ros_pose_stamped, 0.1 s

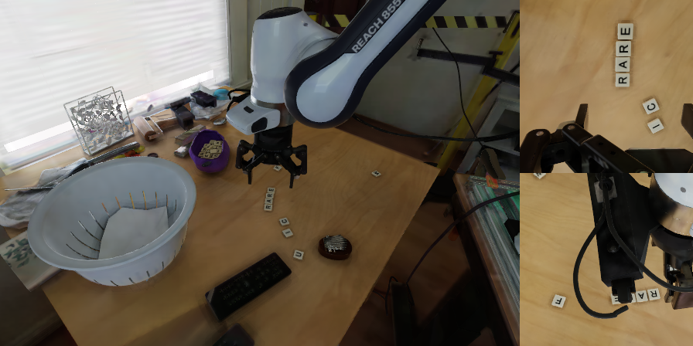R 572 -9 86, 0 0 -100, -99 -13 0, 88. Camera 478 464 516, 19 -75 -64, -97 -26 2
pose: {position: {x: 0.5724, y: -0.0094, z: 0.0857}, orientation: {x: 0.753, y: -0.658, z: -0.002, w: 0.001}}
gripper: {position: 0.0877}

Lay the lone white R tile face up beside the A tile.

pose: {position: {x: 0.5756, y: -0.0091, z: 0.0846}, orientation: {x: 0.752, y: -0.659, z: -0.001, w: 0.001}}
